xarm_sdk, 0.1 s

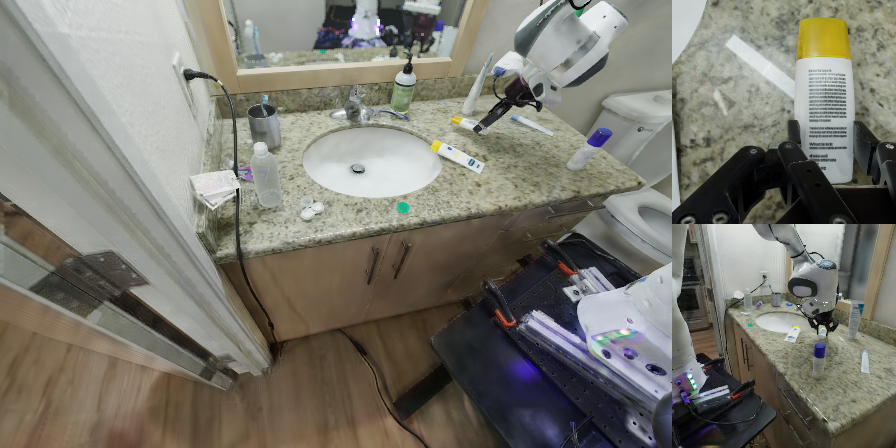R 570 -213 41, 38 16 -91, 33 -94 -3, 41. Camera 148 584 495, 53 -34 -78, -51 -86 3
arm.set_servo_cartesian([569.7, -213.3, 41.0, -178.2, -24.5, 18.8])
arm.set_gripper_position(400)

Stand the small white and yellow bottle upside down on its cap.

arm.set_servo_cartesian([531.7, -238.3, 102.5, -170.2, -14.5, 14.2])
arm.set_gripper_position(21)
